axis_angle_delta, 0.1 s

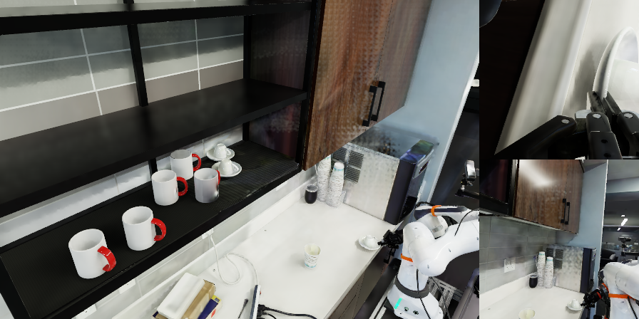R 222 -310 30, 67 53 -53, 47 25 84, 5. Camera -101 1219 1307, 59 -65 -48, -73 -68 0

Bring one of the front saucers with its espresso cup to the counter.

position: -0.1 0.0 -0.2; rotation: -0.02 0.04 1.00 1.0; gripper: 0.0
